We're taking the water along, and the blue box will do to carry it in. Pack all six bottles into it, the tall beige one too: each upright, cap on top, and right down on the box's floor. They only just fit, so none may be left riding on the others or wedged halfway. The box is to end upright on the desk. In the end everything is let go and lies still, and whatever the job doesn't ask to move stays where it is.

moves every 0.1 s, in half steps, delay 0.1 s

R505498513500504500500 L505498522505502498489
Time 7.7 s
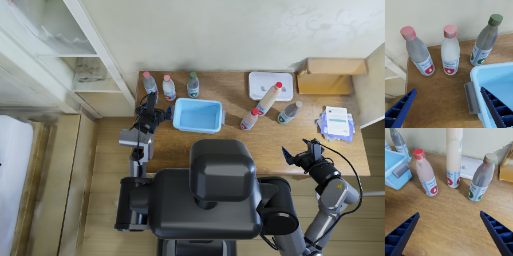C572 R615763315471557577594501535101e598734210 L462765365516559580598500481101e445759258

R509496528498508499500 L509496542512504497489
R519492564499514497484 L518492581522508495477e465490524
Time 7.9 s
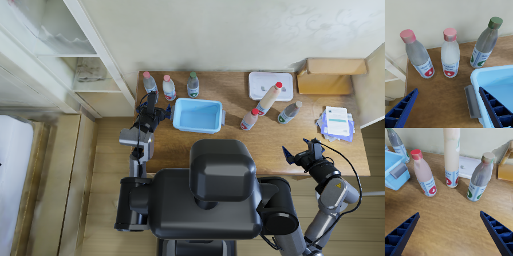C572 R616763317473558577595502532101e599735211 L462764368517556581598500480093e444759258

R527488589499522497484 L525490613530512492482e454484543
R529484606499524497482 L520494591524510496490
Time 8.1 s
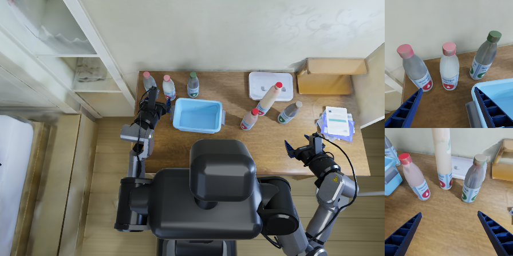C572 R621762326482560578598501522086e603736216 L465762381522544587597500475074e441758262

R529482614499524497489 L514498559514506498500
R529482610499524497492 L509498528507504499500e475490515
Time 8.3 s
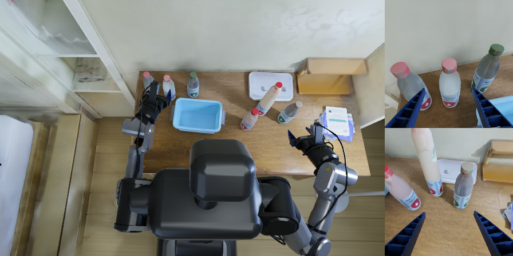C572 R623762334488561579599501514078e607736222 L466762387524540589597500474072e439757265

R526484602499522497500 L504500506e470490504
R515488573498514499500
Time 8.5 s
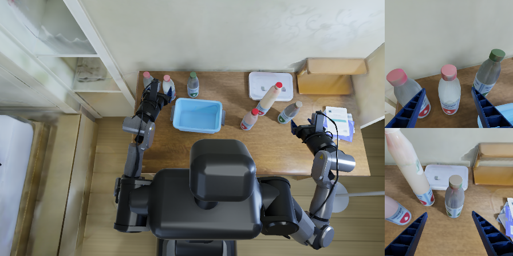C572 R628760347499562579600500502073e612738233 L467762389525538589596500473072e436756266

R506490549500508500500
R505496522
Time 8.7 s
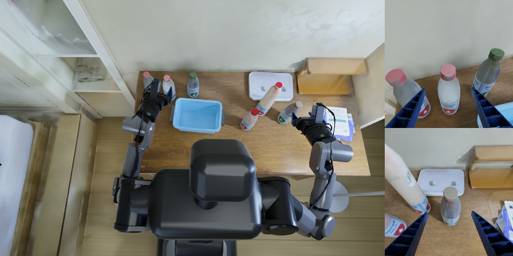C572 R629759352500562579600500499073e614738237 L467762389525538589596500472072e436756266

R501498507
R502500501
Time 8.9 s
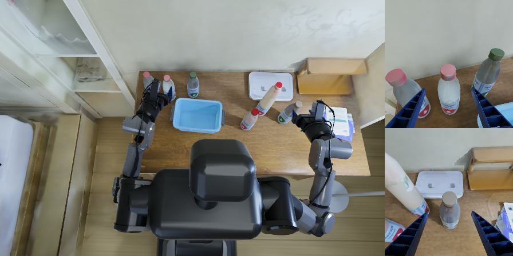C572 R629759353501562579600500498073e614738239 L467762389525538589596500472072e436756266

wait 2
L502506514500500500494
L506512529500500500494
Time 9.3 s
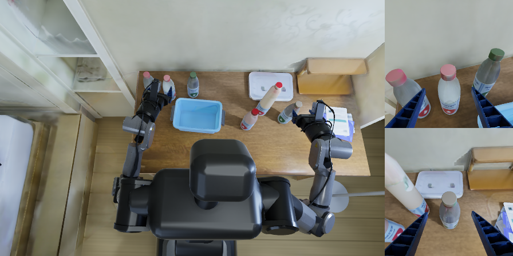C572 R629759353501562579600500498073e614738239 L467762389525538589596500473070e436756267

L516516547500500500488
L520522558501500498490
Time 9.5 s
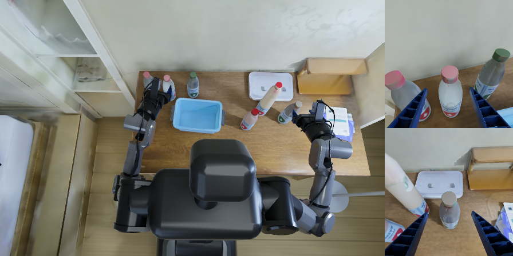C572 R629759354501562579600500498073e614738239 L468765394525538589596500473062e437755271

L519518549501500498490e500486542
L516512536500500500494e493486534
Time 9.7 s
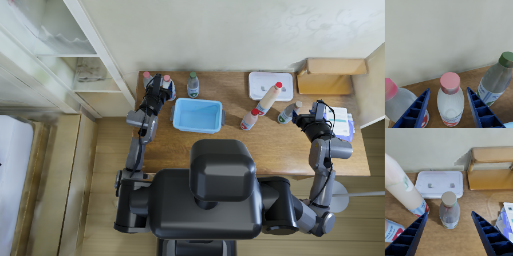C572 R629759354501562579600500498073e614738239 L470767400525538589596499474054e437754275

L508504521501502503460
L504500506500502500460
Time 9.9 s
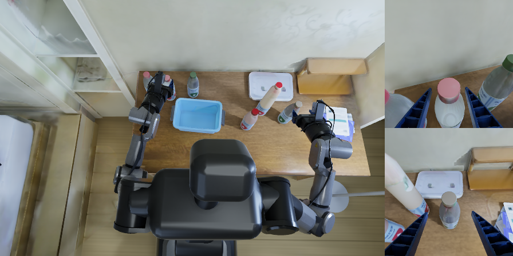C572 R629759354501562579600500498073e614738239 L471768402525538589596500473038e437753277

L500498500500500500463
L502498501500500500463
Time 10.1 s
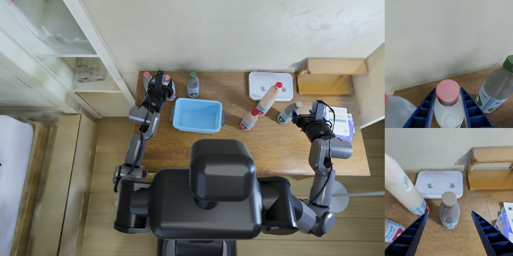C572 R629759354501562579600500498073e614738239 L471768402525538589596500473037e437753278

L502478501500500500463
L500458500
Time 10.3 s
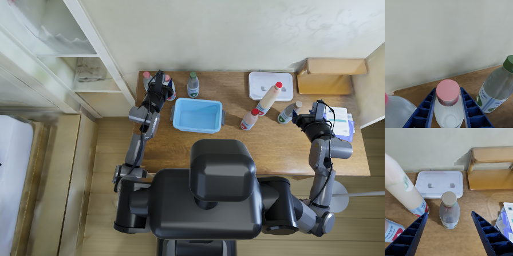C572 R629759354501562579600500498073e614738239 L471768402525538589596500473037e437753278

L501412503504512500490e456470528
L505372504507520499490e433450544
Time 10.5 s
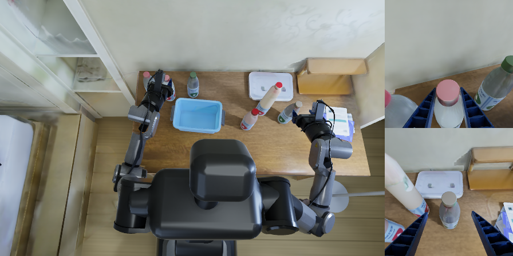C572 R629759354501562579600500498073e614738239 L471762401528540587595499470037e433750280

L511366496506524501490
L519378487504528500490
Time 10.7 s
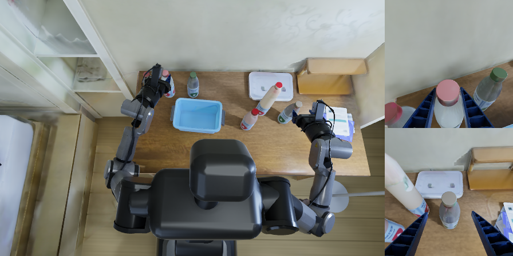C572 R629759354501562579600500498073e614738239 L471752401534539586593499464037e427746283

L524398476504526500490
L528412467504524500490
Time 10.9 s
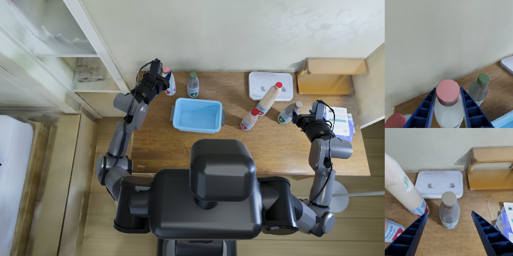C572 R629759354501562579600500498073e614738239 L474740398544539581588499453037e421740287

L541436453504524500490
L545448446504524500490
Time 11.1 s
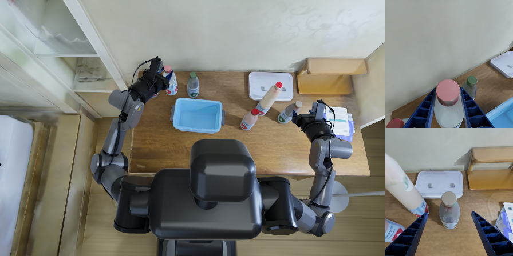C572 R629759354501562579600500498073e614738239 L478734393551539577584500445037e418737288

L557468429503524499490
L561480420503522499490
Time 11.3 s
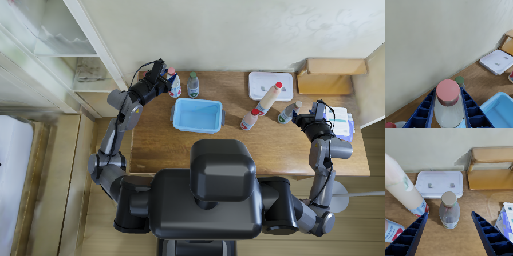C572 R629759354501562579600500498073e614738239 L482731388556539573580500440037e417737288

L574490406503526499490
L581492396503530499490
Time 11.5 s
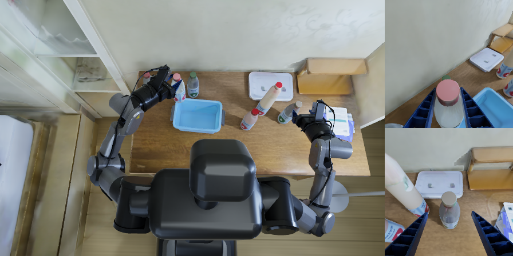C572 R629759354501562579600500498073e614738239 L491730376564538567573500431037e416738285

L580494394501530498490e511520481
L577494399501528498490e516522485
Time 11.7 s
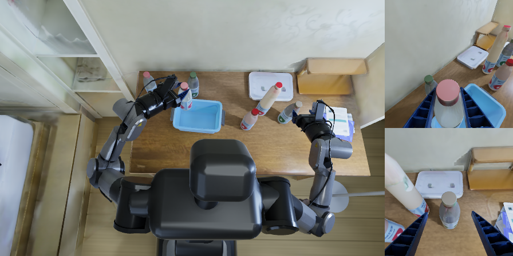C572 R629759354501562579600500498073e614738239 L497730368569539561566500425037e416739283

L558492426503520499490
L540492452503512499490
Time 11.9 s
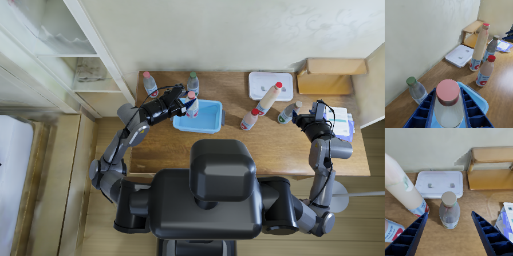C572 R629759354501562579600500498073e614738239 L506730356575539554558500419037e418741282

L518494480
L508494493
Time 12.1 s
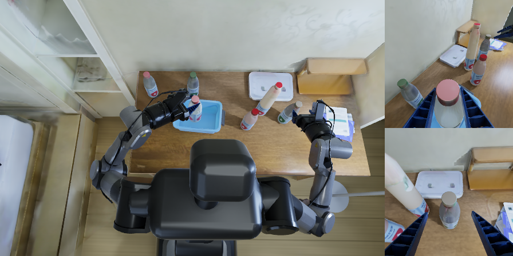C572 R629759354501562579600500498073e614738239 L508730354576539552557500418037e418741282

L503494499
L503492499
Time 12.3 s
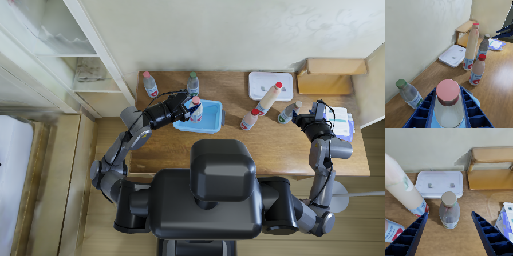C572 R629759354501562579600500498073e614738239 L508730354576539552557500418037e418742281

L503492499
L503492499
L502494501
L502494501
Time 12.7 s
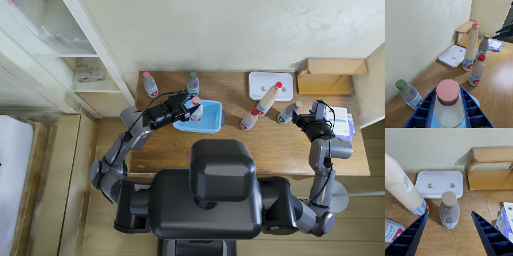C572 R629759354501562579600500498073e614738239 L508730354576538552557500418037e418742281

L502496501
hold
hold
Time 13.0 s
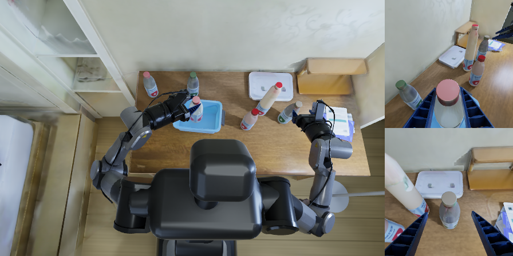C572 R629759354501562579600500498073e614738240 L508730354576538552557500418037e418742281

hold
R499510513500500500494 L499510497
R499520526500500500494 L499520493498500499490
R497532540500498500487 L499558493
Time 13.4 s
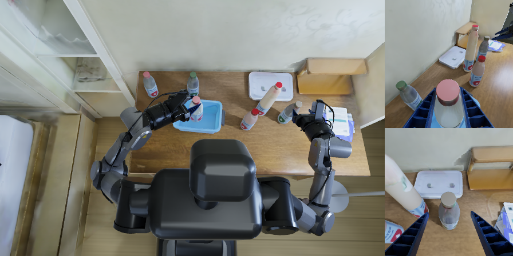C572 R629761356502562579600500498067e614739242 L508731353576538552557500418037e419743279

R497538549500498500490 L502586496
R495532544502500501490 L499614497
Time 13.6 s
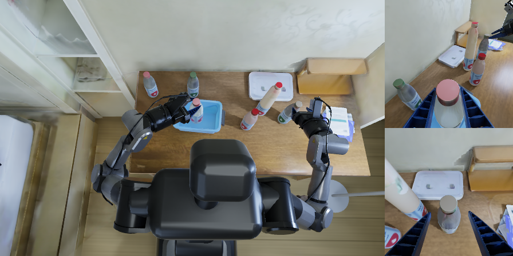C572 R629764359502562578600499499060e614739244 L508736353577537553556501417037e419745276

R495524535502500501494 L499618497
R496514518500500500460 L499612497
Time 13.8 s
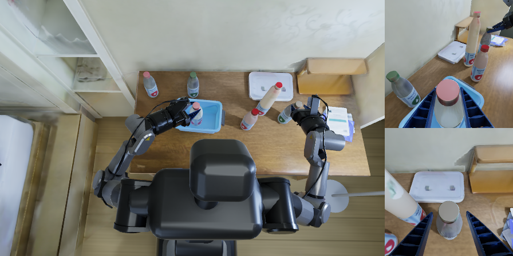C572 R629768364502562579600499498053e613741248 L508750354577537553556501417037e421748268

R497504507500500500460 L500600496
R499500502501500503463 L503570495
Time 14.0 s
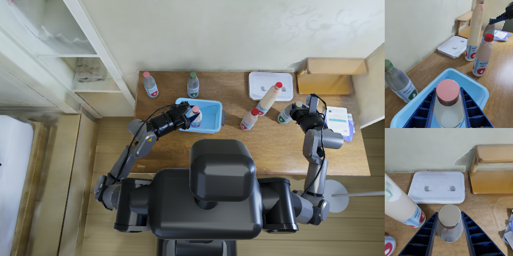C572 R629768365502562579600499498038e613741249 L508760354576537553557501418037e422750264

R499500502501500503463 L503546495
R498482504500500500463 L502520496499500497514
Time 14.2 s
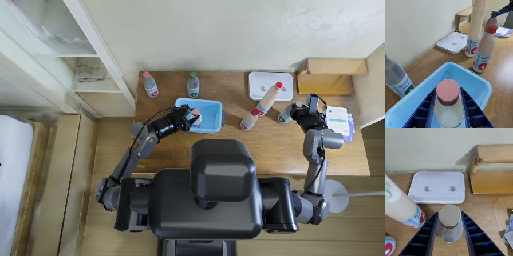C572 R629768365502562579600500498037e613741249 L508764354576538553557500418037e422750262

R497462505 L503510495498500499512
R499432537503492499490 L503504495498502499509
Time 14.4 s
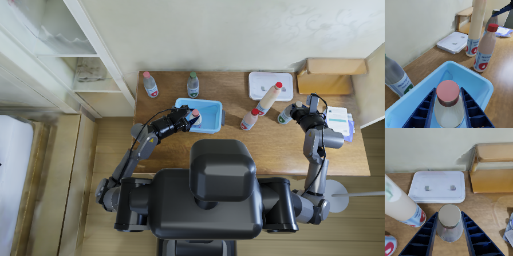C572 R629767365501563578600500498037e614740250 L508765354576537553557500418043e422751262

R501410569504486500490 L501510494
R503402594505482498490 L484502486
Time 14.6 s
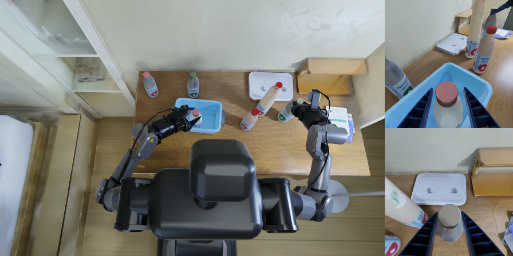C572 R629759371497563577600501503037e618736257 L508765354577536553557500418048e422751261

R500404606505480498490 L471492478
R492402609504480500490 L461474475e476486476
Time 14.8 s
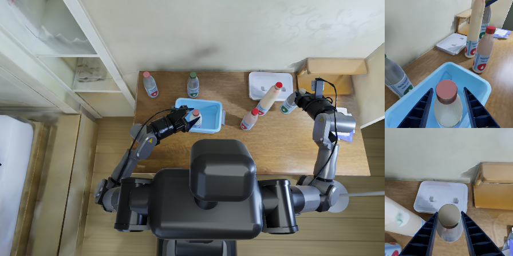C572 R629751381492563577599500511037e621729268 L506763352577536553556500417048e420750260

R482400606504478500490 L458464476e472484479
R460410592506478501490 L472460505497498503509
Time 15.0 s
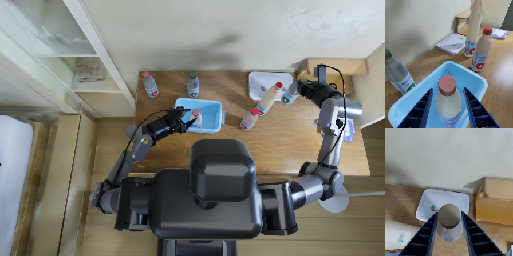C572 R628743391486564576598500519037e621722279 L502758350577536552556500417048e418748259

R444420580505478503490 L486462531497498503509
R414440562504476502490 L493462563500496504510
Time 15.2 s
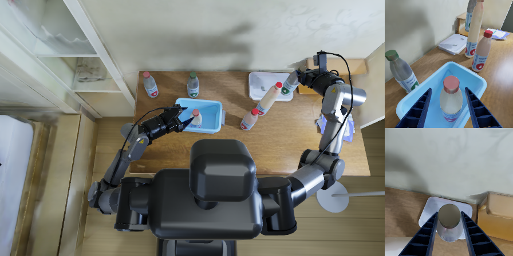C572 R624738397481563575597500525037e620717286 L500756352576537553557499418054e417747261

R393448550504476502490 L490474584497494505506
R372468529504476502490e481486531 L488486602497494507508
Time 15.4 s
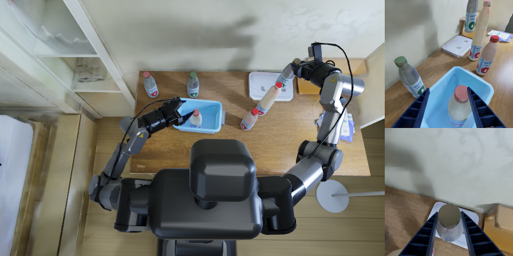C572 R615733402475563573595500532037e617714293 L499752359575539554559499419060e417746269

R365478515504478502490e485498517 L487496615494492508505
R367488507503478499490 L490508612494490508505
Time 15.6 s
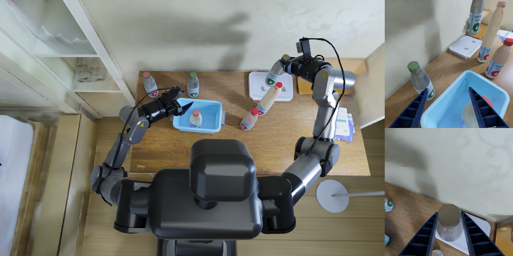C572 R598732405467563571591501542037e614713297 L497751374571542556562500422066e420743281

R363488505504478500490 L492516604495490506500
R362488498504478500490 L495534583492492507500
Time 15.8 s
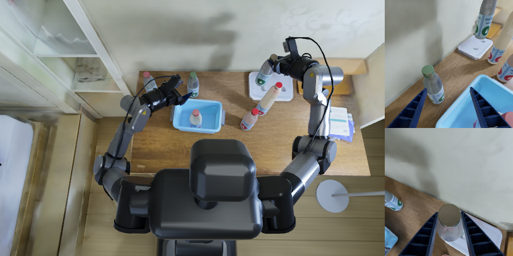C572 R585732405462563568588500548037e612714299 L496752385568545558565500424069e423740289

R362488494504476502490 L495542568492492507500
R365488478504476502490 L497542545495492506500
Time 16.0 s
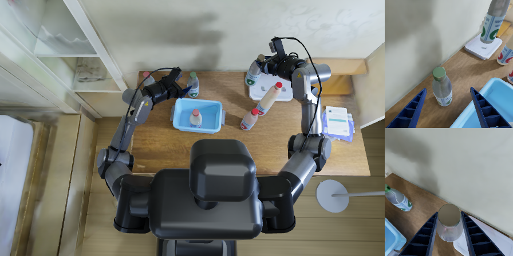C572 R574732404458563566585500553037e609715300 L496755391566547559567500426069e425739293

R369486464502476501490e487502509 L498540528496494505500
R379488442502476501490e501502498 L500526509
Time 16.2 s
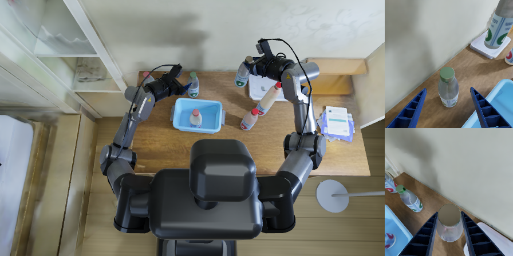C572 R557732400451563561579501562037e607717302 L495759396562549561570500428069e428739295

R390488428504476500490 L500512500
R405492410504476500490 L499506497
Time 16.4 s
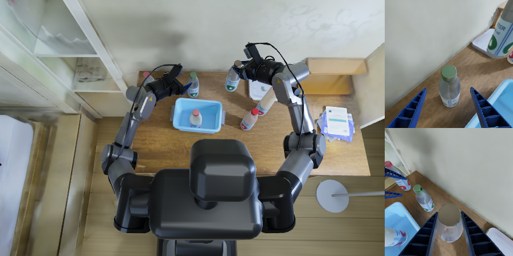C572 R546730393447562557573500568037e607718301 L495760397562549561570500428069e428739296

R413496398502476501490 L499506497
R422496396502478501490e523502478 L499506497
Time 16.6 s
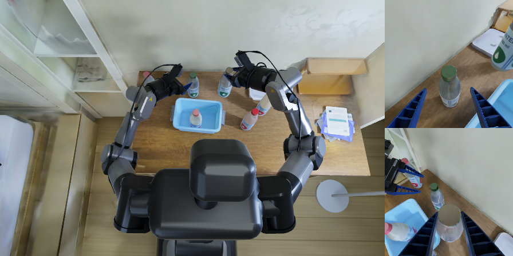C572 R539731385443562554569500572037e607719300 L495760397562549561570500428069e428739296

R429496397502480501490e527494479 L499506497
R453496425502486501490 L499506497
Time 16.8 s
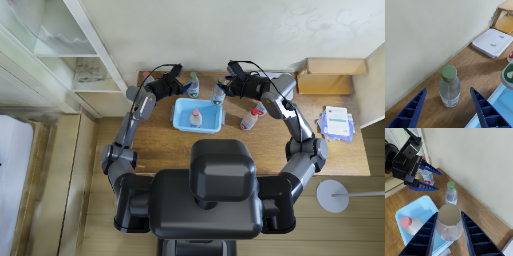C572 R530731372439562549562500578037e610720297 L495760397562549561570500428069e428739296

R465494451502490501490 L499506497
R485494480
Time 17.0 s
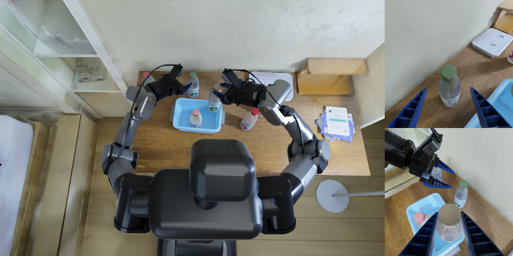C572 R526731366437562546559500580037e611720296 L495760397562550560570500428069e428739296

R494494495e508490497
R499494502e508490497
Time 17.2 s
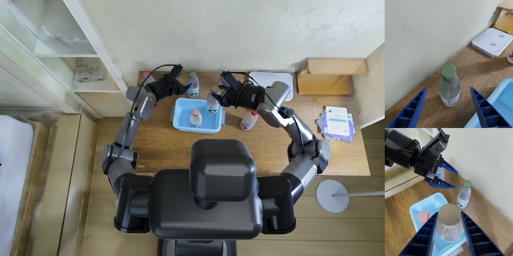C572 R526731365437563546559500581037e611719296 L495760397562550560570500428069e428739296

R497492501
R496492500
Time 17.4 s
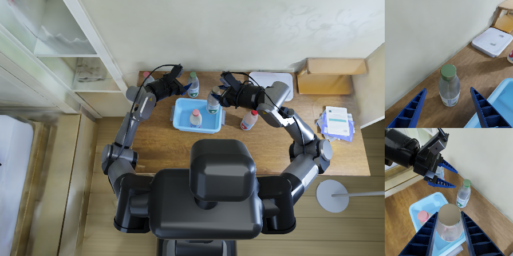C572 R526731365437563546559500581037e612718296 L495761396562550560570500428069e428739296

R496492500
R497492501
